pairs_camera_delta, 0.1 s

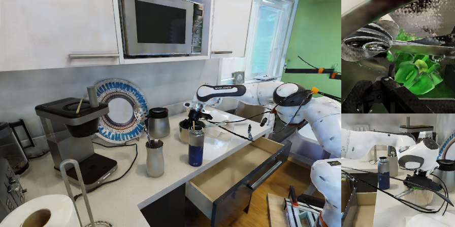R 104 141 1049, -34 94 0, 42 15 -90, 68. Camera 550, -1 -93 -36

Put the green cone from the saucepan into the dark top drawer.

position x=-2 y=+5 z=+6 rotation rx=-0.1 ry=+0.5 rz=+0.1 grip=+1
